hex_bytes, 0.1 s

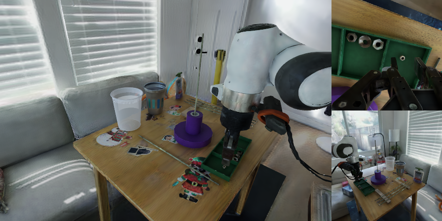R 182 381 420, 0 100 0, -40 0 -92, 32. Camera 424, 1 48 88, 100 -2 0

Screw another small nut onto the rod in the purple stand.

7FD80182F800800800CEE
